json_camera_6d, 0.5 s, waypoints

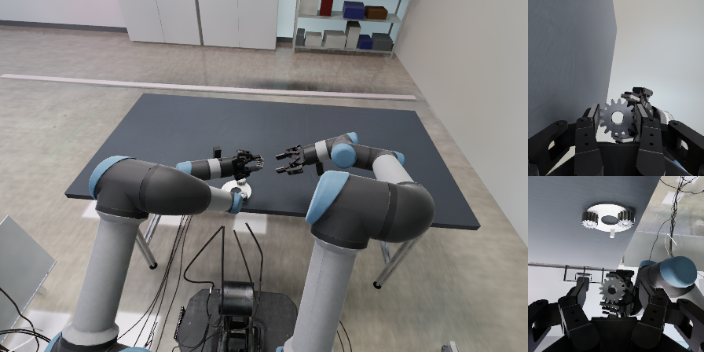R 61 -49 1090, -91 25 34, -4 75 -65, 62. L -29 -51 1094, 91 -14 39, 15 -78 -61, 40. Camera 947, 3 -70 -71
{"right": {"position": [0.061, -0.049, 1.090], "rotation": [0.414, 0.608, 0.677, -0.038, 0.755, -0.655], "gripper": 0.062}, "left": {"position": [-0.029, -0.051, 1.094], "rotation": [-0.391, -0.615, 0.684, 0.147, -0.776, -0.614], "gripper": 0.040}}

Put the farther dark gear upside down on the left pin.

{"right": {"position": [0.078, -0.050, 1.089], "rotation": [0.415, 0.605, 0.679, -0.038, 0.758, -0.652], "gripper": 0.062}, "left": {"position": [-0.110, -0.018, 1.139], "rotation": [-0.044, -0.913, 0.406, 0.694, -0.320, -0.645], "gripper": 0.000}}
